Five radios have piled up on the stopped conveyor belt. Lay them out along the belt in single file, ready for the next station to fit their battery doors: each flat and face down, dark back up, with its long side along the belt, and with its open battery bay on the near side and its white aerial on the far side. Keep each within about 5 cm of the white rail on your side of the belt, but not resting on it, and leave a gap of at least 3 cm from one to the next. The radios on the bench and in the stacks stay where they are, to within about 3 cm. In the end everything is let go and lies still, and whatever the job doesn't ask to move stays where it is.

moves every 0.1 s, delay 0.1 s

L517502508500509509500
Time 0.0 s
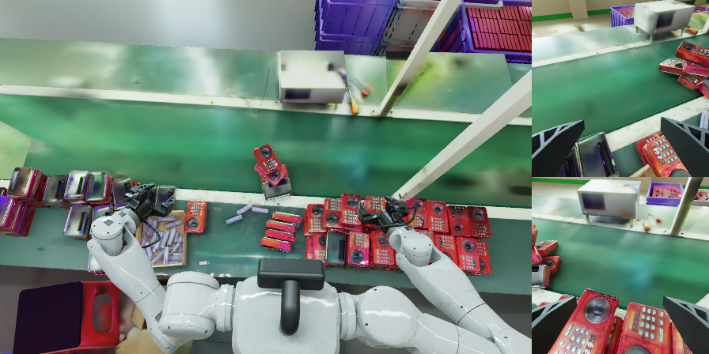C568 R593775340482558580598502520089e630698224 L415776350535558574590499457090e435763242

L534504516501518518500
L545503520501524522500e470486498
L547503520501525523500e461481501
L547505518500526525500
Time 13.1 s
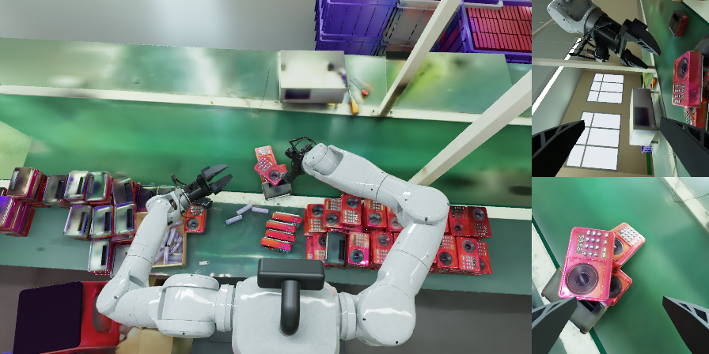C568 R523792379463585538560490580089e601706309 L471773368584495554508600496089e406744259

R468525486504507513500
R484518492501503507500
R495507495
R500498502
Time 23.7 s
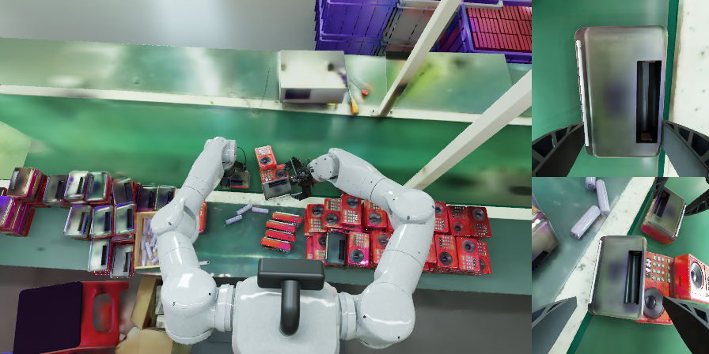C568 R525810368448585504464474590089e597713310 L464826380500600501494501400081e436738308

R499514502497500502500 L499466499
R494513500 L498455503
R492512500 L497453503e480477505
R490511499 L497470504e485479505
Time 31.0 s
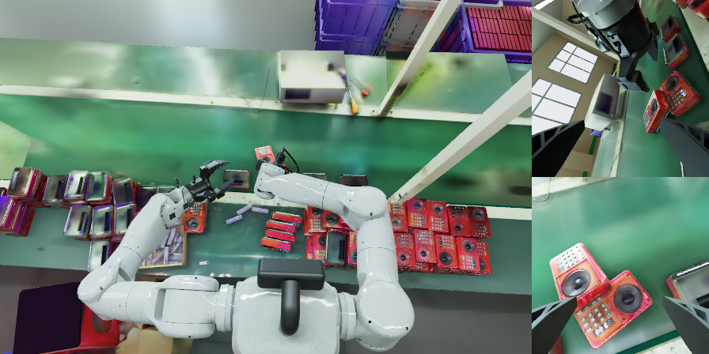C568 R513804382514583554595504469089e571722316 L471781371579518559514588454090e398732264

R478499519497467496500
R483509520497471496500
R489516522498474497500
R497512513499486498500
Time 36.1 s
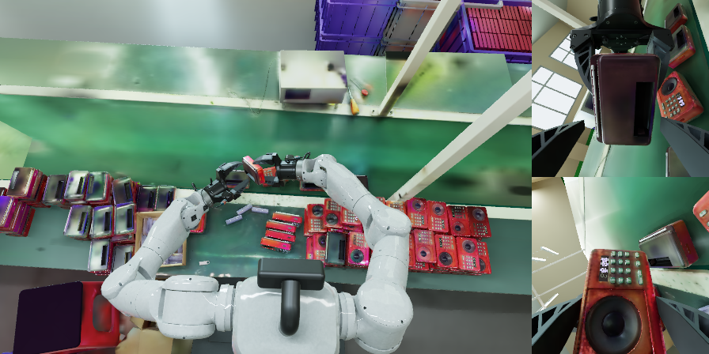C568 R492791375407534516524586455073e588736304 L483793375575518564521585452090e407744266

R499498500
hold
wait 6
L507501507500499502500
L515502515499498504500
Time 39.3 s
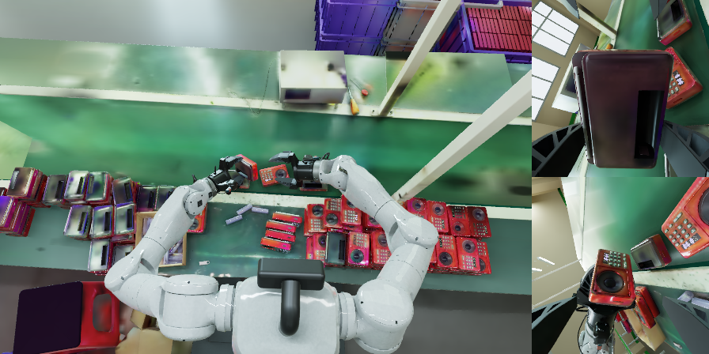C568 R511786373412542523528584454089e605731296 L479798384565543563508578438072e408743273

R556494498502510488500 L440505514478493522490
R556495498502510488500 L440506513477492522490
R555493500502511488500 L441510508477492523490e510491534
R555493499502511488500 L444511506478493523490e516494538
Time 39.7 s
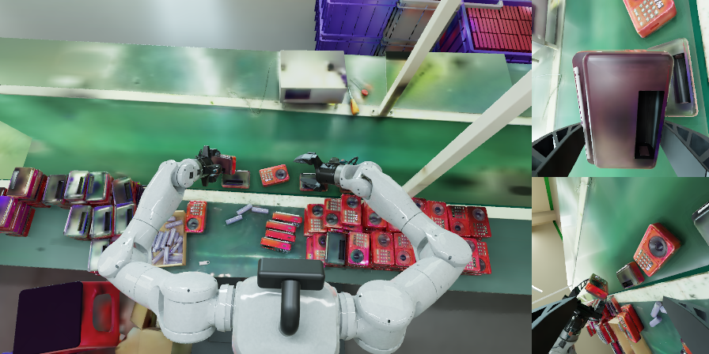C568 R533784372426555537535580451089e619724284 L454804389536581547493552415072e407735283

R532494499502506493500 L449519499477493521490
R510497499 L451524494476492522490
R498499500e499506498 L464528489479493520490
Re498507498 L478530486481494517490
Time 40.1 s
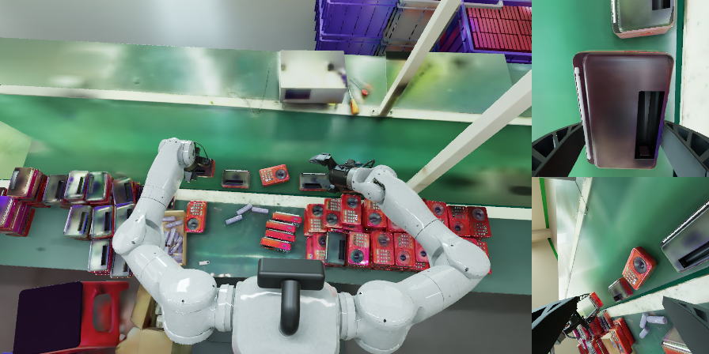C568 R544782371434561544538578450089e625720278 L431814387502598519491519402072e416733298

L490527486486496512490
L499522491492498508490
L501517495496499504490
L501514497
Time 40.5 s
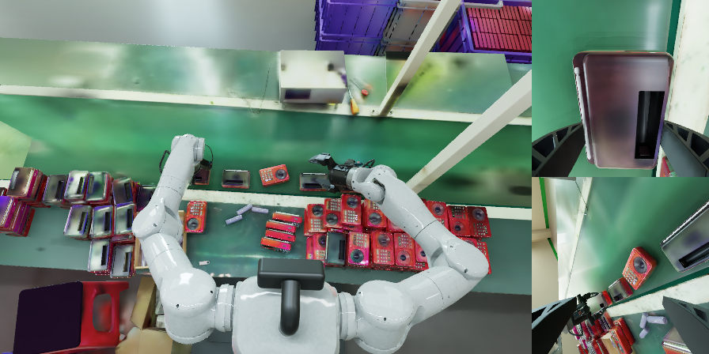C568 R544782371433561543538578450089e624721277 L427824382485599503494502400072e426734306

L500507500
L500503500
hold
hold
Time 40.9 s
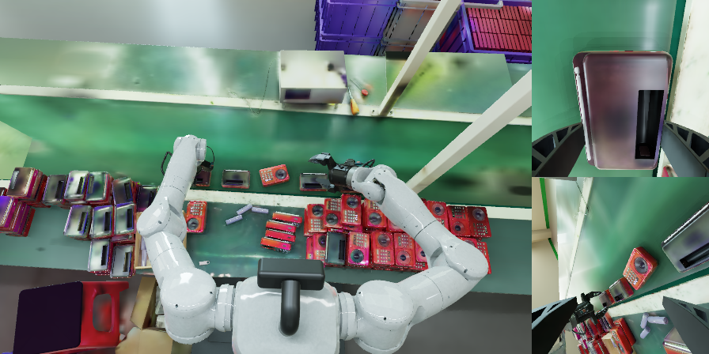C568 R544782371433561543538578450089e624721277 L427826382484599501495500400072e429734307

hold
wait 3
L500501499500500500519
L500501499500500500519
L504482499501500498516
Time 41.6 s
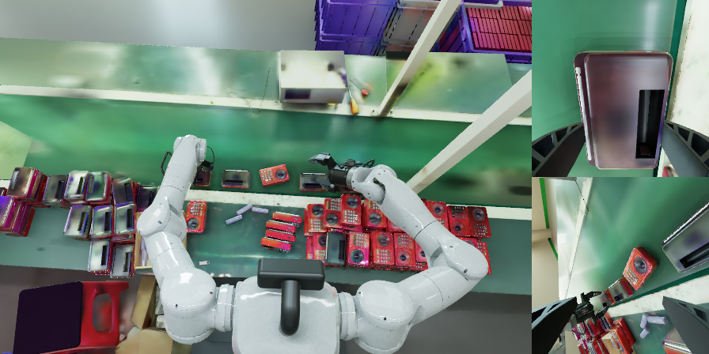C568 R544782371433561543538578450089e624721277 L427826382484599502495501400080e428734307

L508464498500499497500
L529463500502497488500
L550471501504494480500
L560483498503494478500
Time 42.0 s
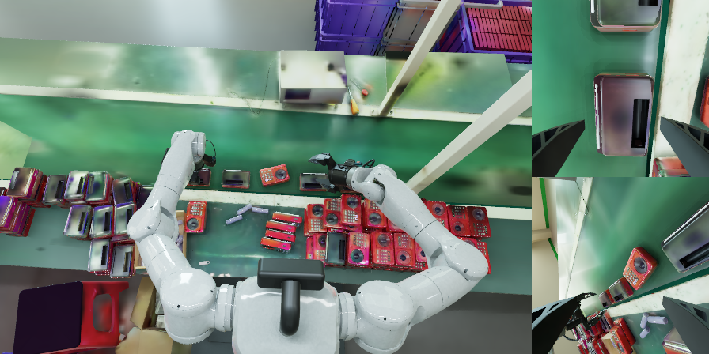C568 R544782371433561543538578450089e624721277 L437814382497600503498503400089e423733305

L562491497502494478500e496506492
L565497498503494477500e500510492
L562499498503494478500
L564503497502493478500
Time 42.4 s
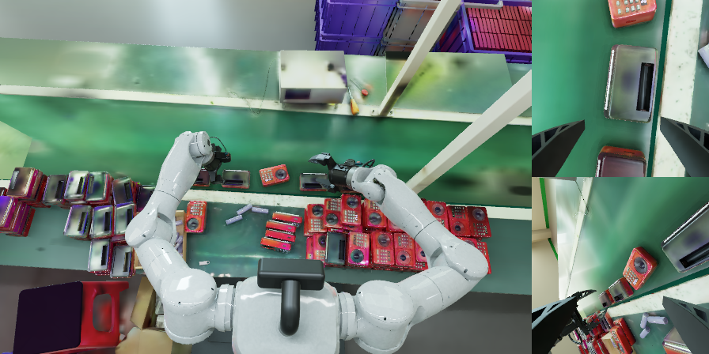C568 R544782371433561543538578450089e624721277 L462809381529595508509506401089e422736301

L568505497502494477500
L568508497502494477500
L567511498502494477500
L556518499501495481500
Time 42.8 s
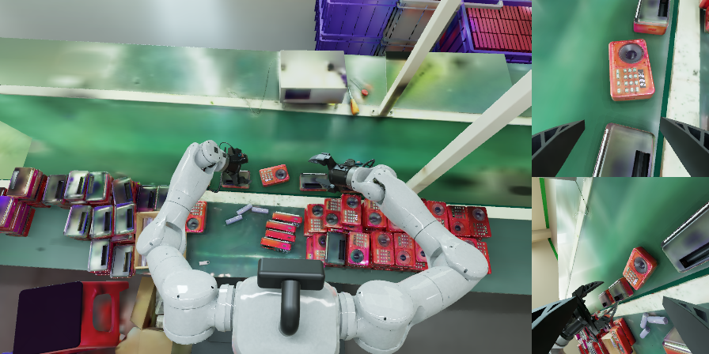C568 R544782371433561543538578450089e624721277 L489810382557581516521505402089e428745297

L545523500500496485500
L525515500500498492500
L510506498499500497500
hold
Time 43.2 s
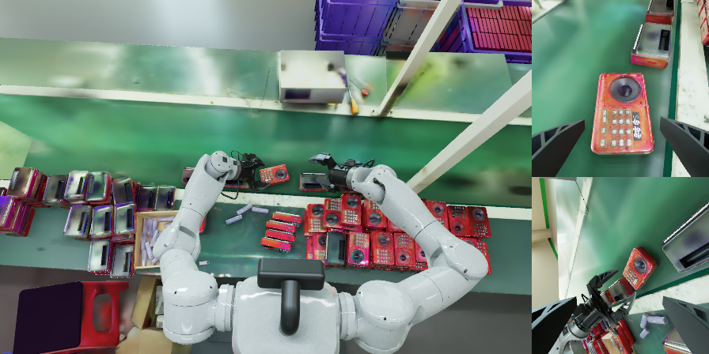C568 R544782371433561543538578450089e624721277 L504816381569570519525501403089e436751295

hold
hold
hold
L510507502502501497500
L518515504504501495500
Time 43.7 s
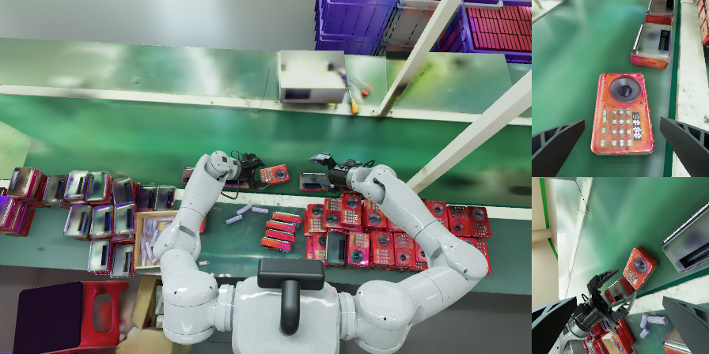C568 R544782371433561543538578450089e624721277 L504817382570569519525501403089e437751296

L519517503502500497500
L516515503
L513511504
L510509503
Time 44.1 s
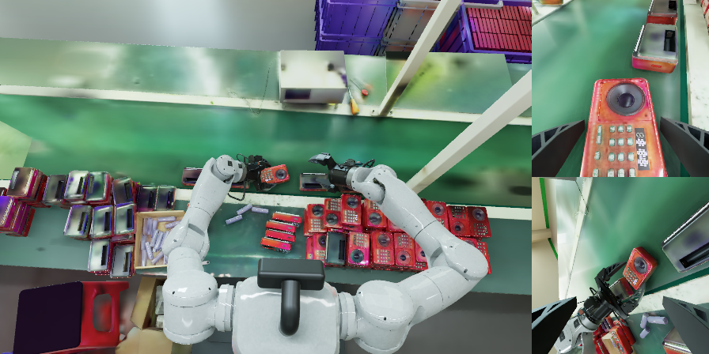C568 R544782371433561543538578450089e624721277 L511823383572566521525503403089e443752297

L506505501
L502502500
hold
hold
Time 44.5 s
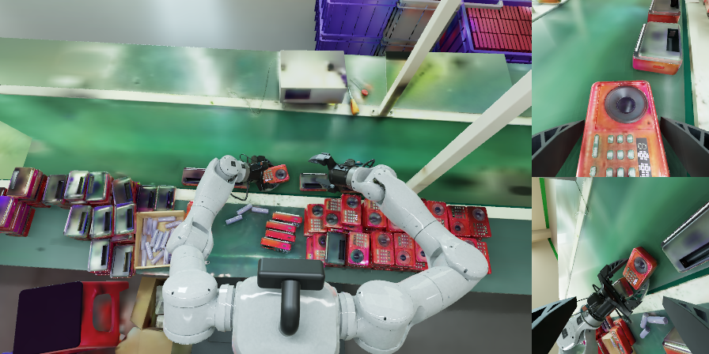C568 R544782371433561543538578450089e624721277 L513824383573566520525503403089e445751299

hold
R500499500 L500501500500500500460
R500499499 L500500500500500500460
R500499500 L500500500500500500460
L500500500499501500460
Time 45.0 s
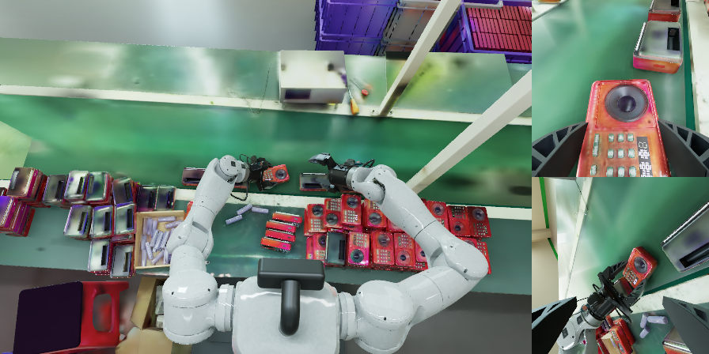C568 R544782371433561543538578450089e624721277 L513824383572566520525503403072e445751299

L500484499498500497460
L500469499496498494460
R487491502511495505500 L492452498492494483490
R474482504522490511500e495514497 L484445495487491474490
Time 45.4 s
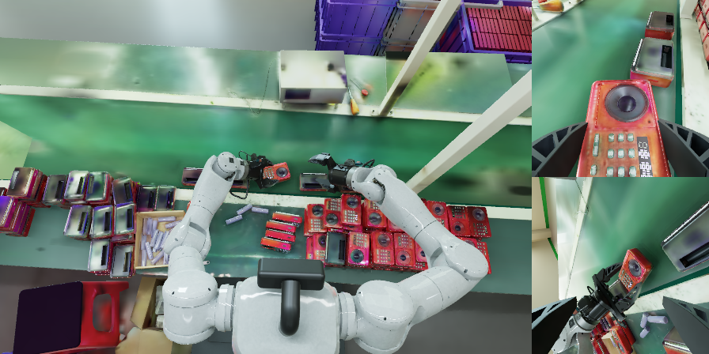C568 R543781372432558545538580453089e624722277 L514815383577561518526495404072e443751298

R467481502524488513500e491519500 L476445494485490471490
R466481503525488513500 L475445493484490471490
R466479504526488513500 L474445492484490471490
R466480503525488513500 L474445491485490471490
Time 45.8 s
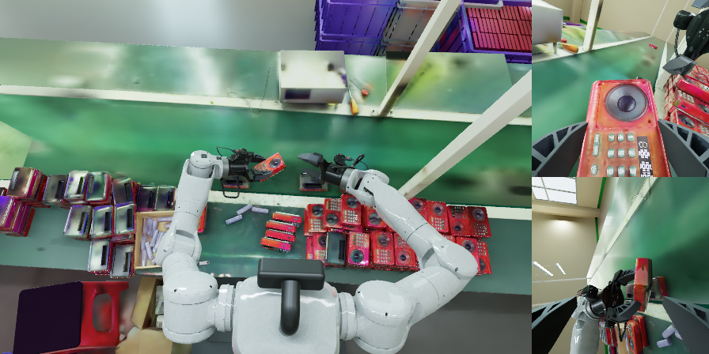C568 R531772374417528548528596493089e620728278 L506791380594530518530461413072e437753292

R466480503525488513500 L474446490484490471490
R466481504525488513500 L474446489484491471490
R465483505525488512500 L475447490486491472490
R464482505526488512500 L478449490486491472490
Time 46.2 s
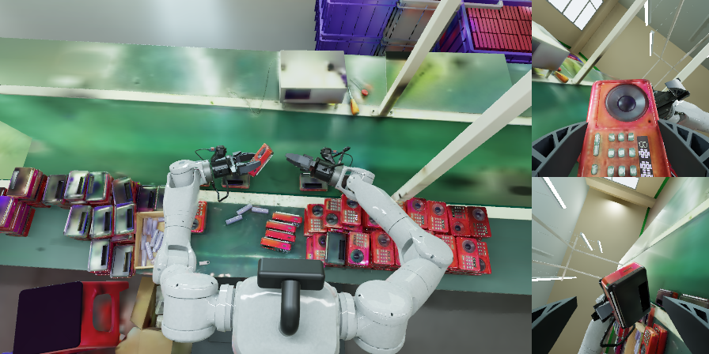C568 R518763375407496537509594534089e609736287 L496768377596497528518431430072e434758282

R463484505523489511500 L488472493492494484490
R463488506519491510500 L496493497498498495490
R476493504510495505500
R490499502
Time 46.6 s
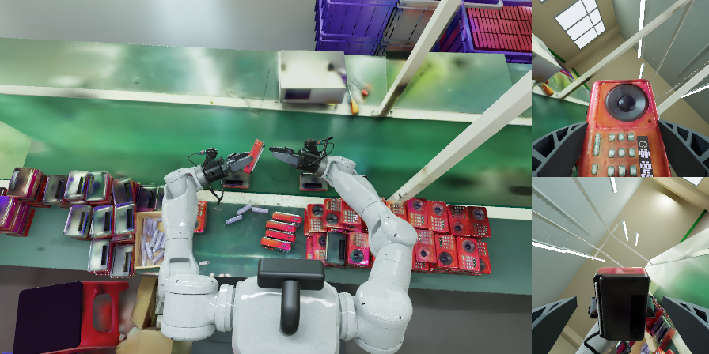C568 R505757377405474519490579561089e592740299 L492758375592483535509421439072e437762274

hold
hold
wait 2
R491496504500499499500
R482492507499498498500
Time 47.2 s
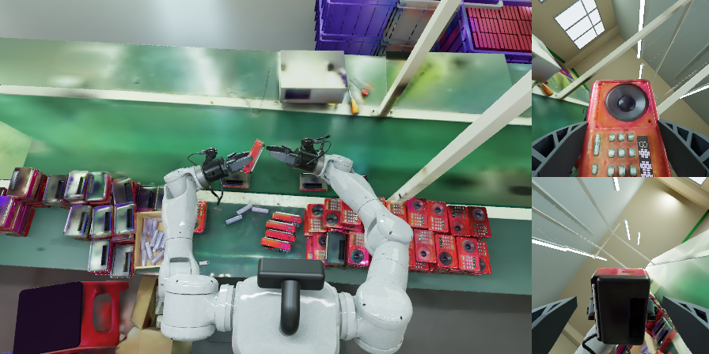C568 R503757378405474518490578561089e589740301 L492758375592482535508421439072e437762274

R478490505
R481493503
R485496501
R487496501
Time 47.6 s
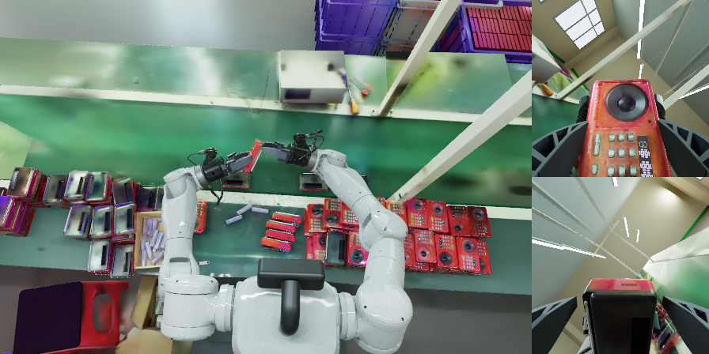C568 R496754380404476517491579561089e585738303 L492758375592482535508421439072e437762274

R493498501
R497498501
hold
hold
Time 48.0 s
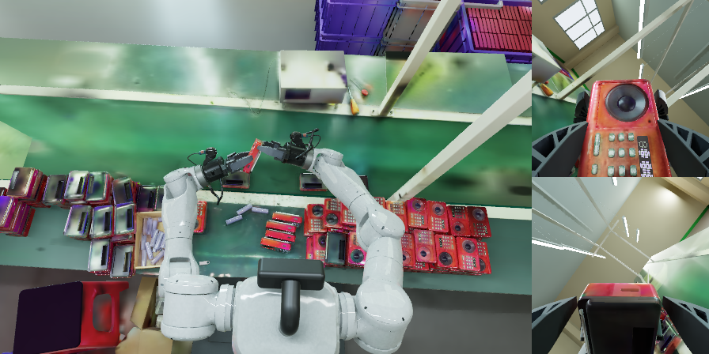C568 R494754381404476517491579561089e584738304 L492758375592482535508421439072e437762274

hold
R499499499500500500460
R499499499500500500460
R500500500500500500460
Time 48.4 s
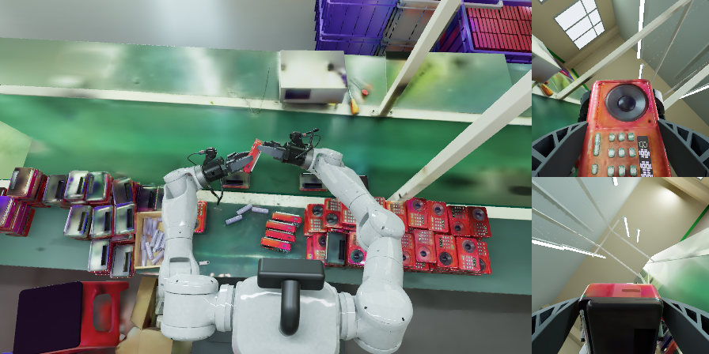C568 R494753381404476517491579561074e584738304 L492758375592482535508421439072e437762274

R500500500500500500460
R500500500500500500460
R500500500500500500460
L500501500500500500519
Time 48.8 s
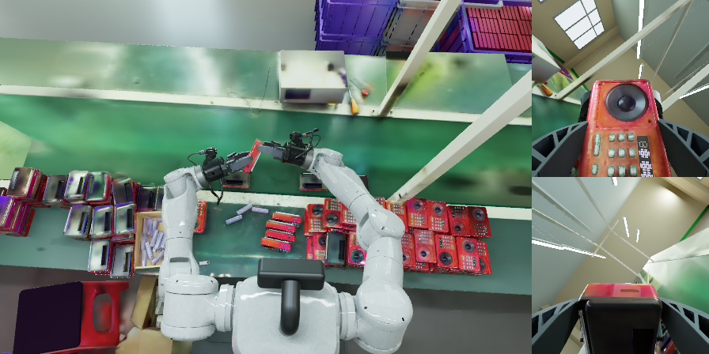C568 R494753381404476517491579561073e584738304 L492758375592482535508421439072e437762274

L500501500500500500519
L490502496500500500516
R501500500 L482504491
R507512507488507496490 L473508489
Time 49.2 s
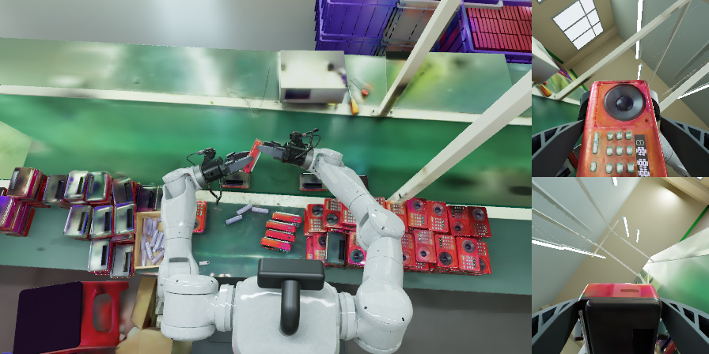C568 R494753381404476517491579561073e585739303 L490757374592481535507422438089e435761274

R513525515476515491490 L470509487e474491489
R519532512472517490490 L480507492e477492492
R518530508472517491490 L493508495
R517531505472517490490 L501504498
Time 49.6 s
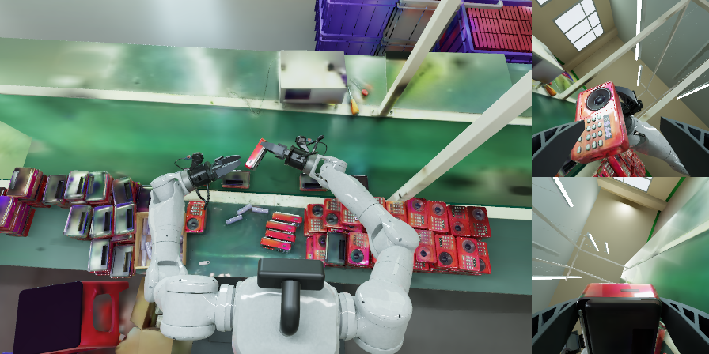C568 R499764387409496541510595531073e594741296 L481759371592481535508422438089e428759271

R517532504472517490490 L500503499
R516531502473517491490 L500502499
R515532500473517491490 L500502499e491496498
R514533498472516490490 Le490495498
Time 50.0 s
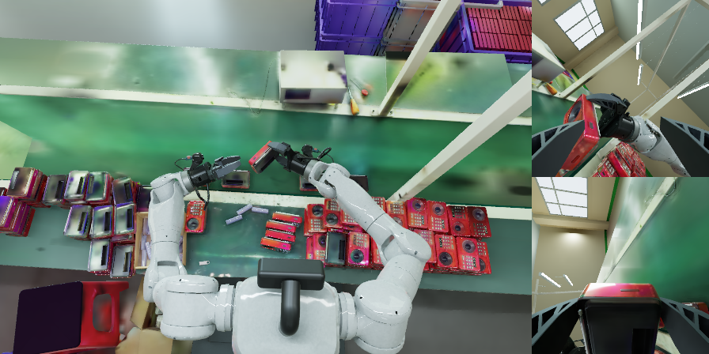C568 R507779389424529559525596485073e601743290 L481759371592481535508422438089e428758271

R514532498472516490490 L500503499
R512531497472517491490
R510530496473517491490
R509531494473517490490
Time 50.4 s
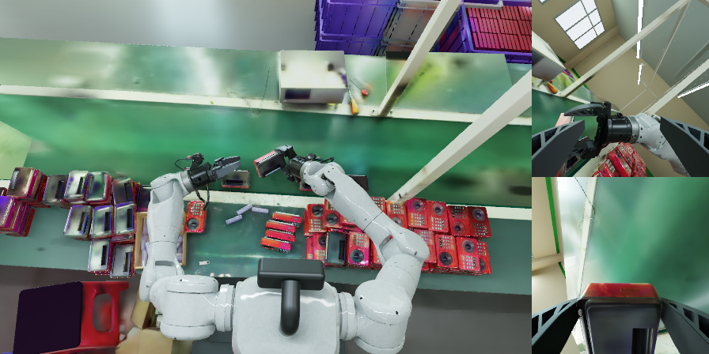C568 R514794387446563555527576440073e599743291 L481760371592482535508421439089e426757271

R509532494472517490490
R507532491472517491490 Le492496499
R507533490472517490490 Le492496499
R505533487472517490490
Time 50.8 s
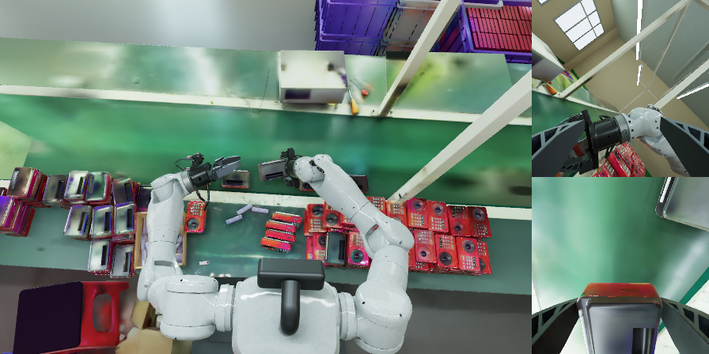C568 R518808384468588534515540410073e588742299 L481760371592482535508421439089e425757271

R503532485472517490490
R500528487478513492490
R499523491485510494490
R499518494492505497490
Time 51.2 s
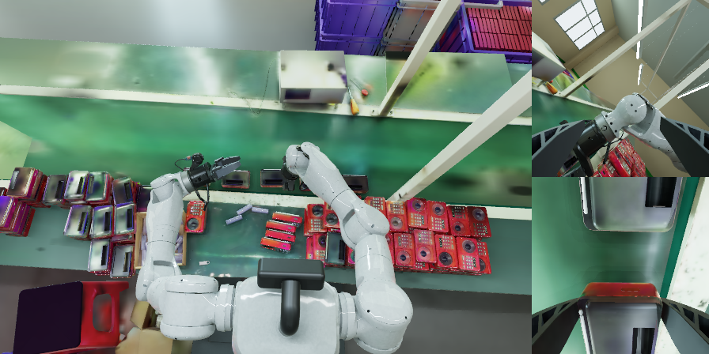C568 R520821378483598506497506400073e572739307 L481760371592482535508421439089e424756271

R499514498497501499490
R500507500
Re496504497 Le495497499
Re498504497 Le495497499
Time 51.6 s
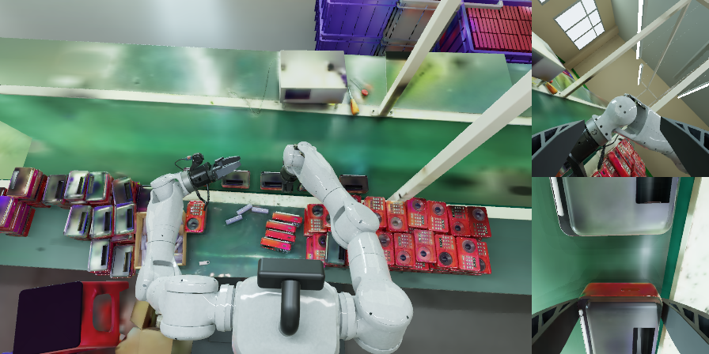C568 R520825378485599502495502400072e566738308 L481760371592482535508421439089e424756271

R496501497
R497500498
R498500498
hold
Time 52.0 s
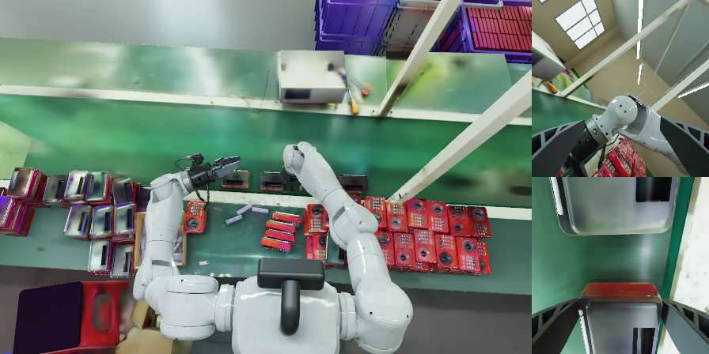C568 R520825377484599502495501400072e565739308 L481760371592482535508421439089e423756271

hold
hold
hold
hold
R500500500500500500518
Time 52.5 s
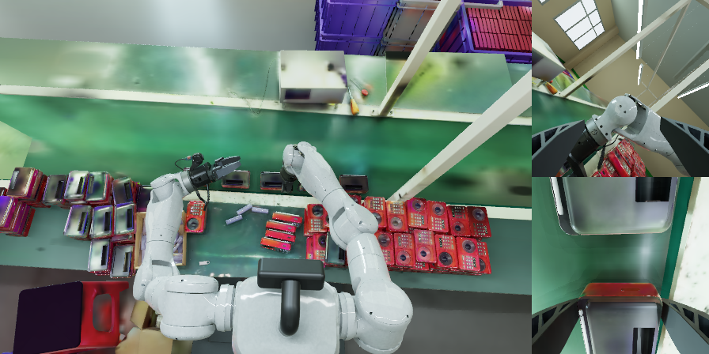C568 R520825377484599502495501400072e565739308 L481760371592482535508421439089e423756271

R500500500500500500518
R503481499500500500516
R506463499
R514453500
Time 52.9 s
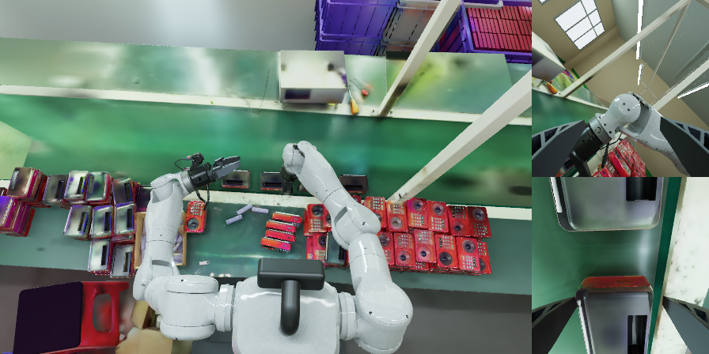C568 R520821376484599501495500400089e568738308 L481760371592482535508421439089e423756271

R517451497
R519452494
R519453493
R513472497
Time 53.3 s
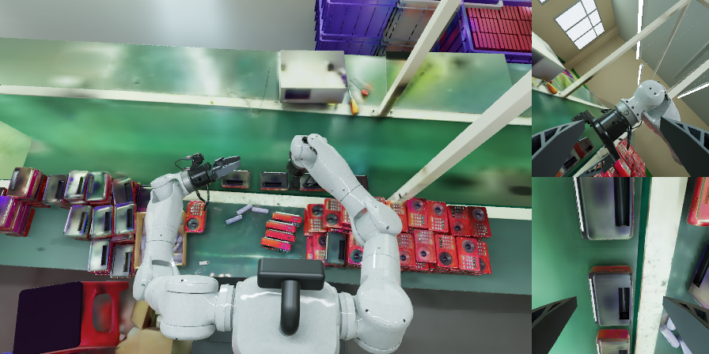C568 R525802373484599501495500400089e581735307 L481760371592482535508421439089e423756271

R506490501e510491502
Re504494502
R504500503
R502500502
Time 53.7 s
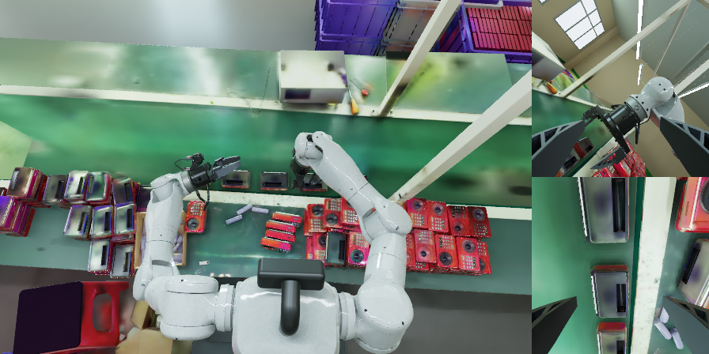C568 R527797372484599502495501400089e586732308 L481760371592482535508421439089e423756271

R502500502
hold
hold
hold
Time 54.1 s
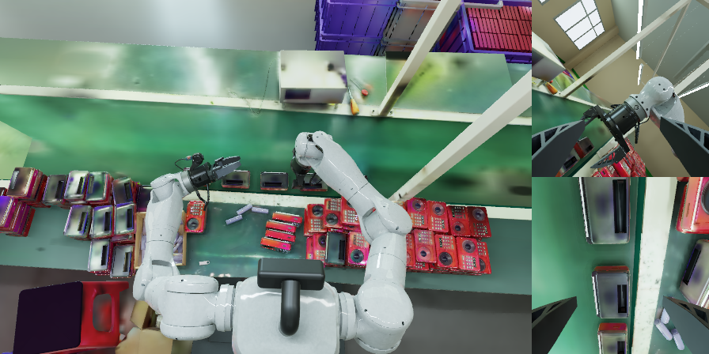C568 R527797373484599502495501400089e586732308 L481760371592482535508421439089e423756271

hold
hold
hold
hold
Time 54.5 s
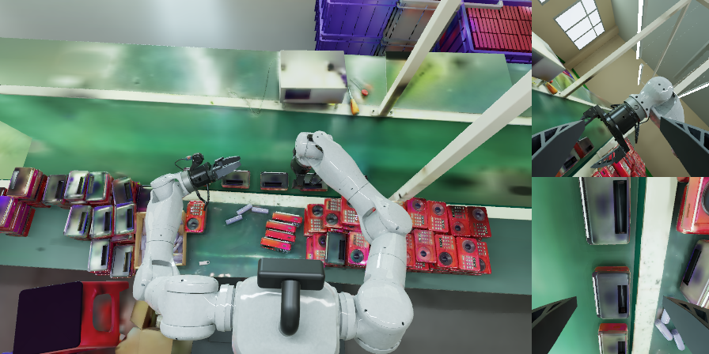C568 R527797373484599502495501400089e586732308 L481760371592482535508421439089e423756271

hold
hold
hold
hold
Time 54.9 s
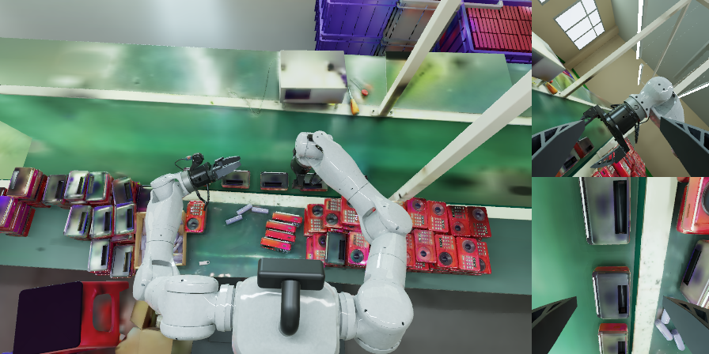C568 R527797373484599502495501400089e586732308 L481760371592482535508421439089e423756271

done
